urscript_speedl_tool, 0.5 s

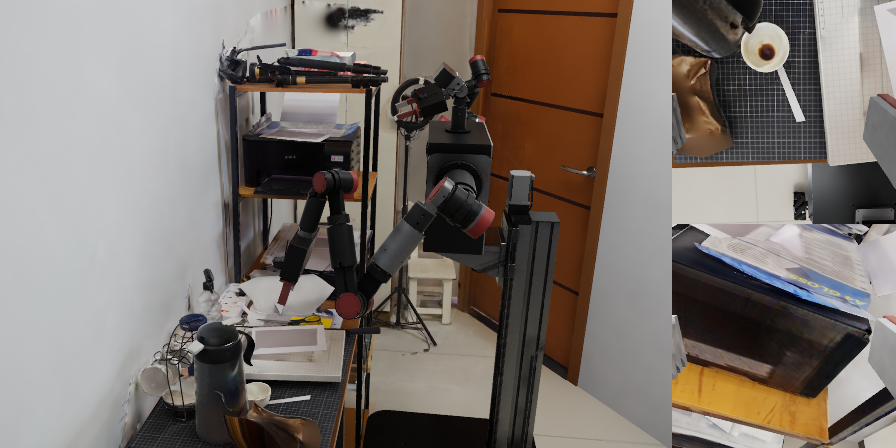R 220 401 2232, -92 36 13, 2 -31 95, 70. L -118 687 1405, -30 95 6, 17 -1 99, 70. Camera 1005, 0 34 94, 100 0 0

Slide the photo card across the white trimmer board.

speedl(in_tool([0.000, 0.000, 0.000, 0.00, 0.00, 0.00]), a=5) # right
rq_move(0) # right
speedl(in_tool([0.016, 0.043, 0.036, -0.12, 0.04, -0.13]), a=5) # left
rq_move(0) # left
